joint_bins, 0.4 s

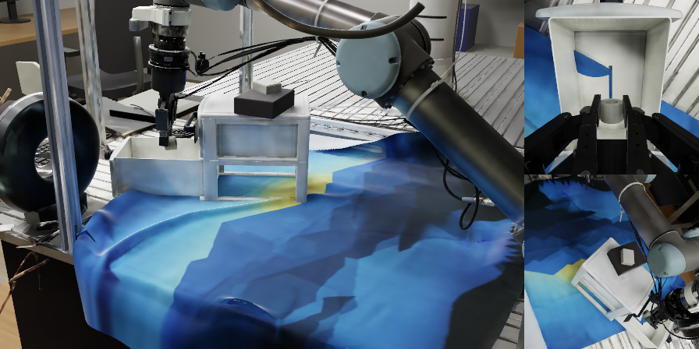R joints -5 -35 24 -82 -87 -30, 856 47 117, 8 4 -100, 44 -90 0, 30. Camera 33 1107 564, 44 -82 -37, -88 -48 1

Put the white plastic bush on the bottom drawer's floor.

129 134 128 127 125 129 1
